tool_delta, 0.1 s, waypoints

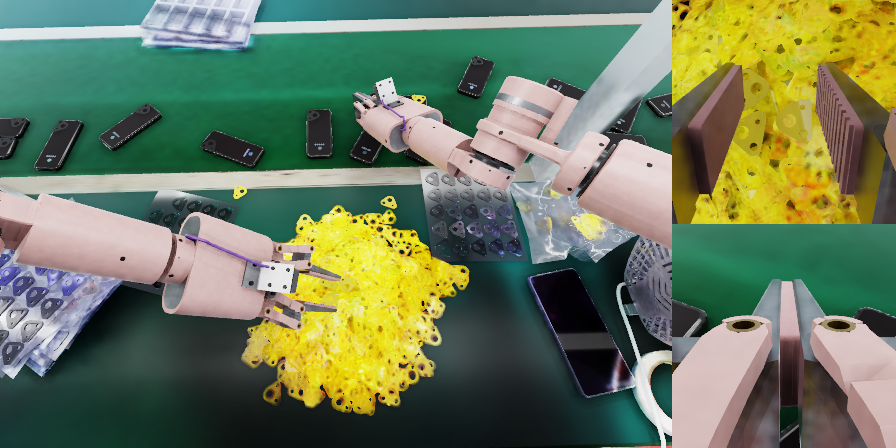R 39 456 477, -37 46 81, 91 -1 42, 0. L -16 422 111, 64 76 5, -14 19 -97, 32. Camera 497, -1 90 44, 100 1 0

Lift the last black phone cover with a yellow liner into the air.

R489501506499499501500 L500500500500500500502
